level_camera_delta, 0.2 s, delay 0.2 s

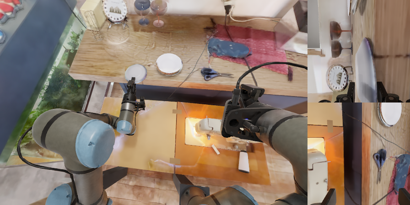R 245 409 147, 7 82 57, 9 -58 81, 87. L -157 667 412, 10 14 99, -1 99 -14, 34. Camera 843, -5 93 37, 100 5 0

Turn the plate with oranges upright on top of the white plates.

R500500500500500500501 L500502500500500500467
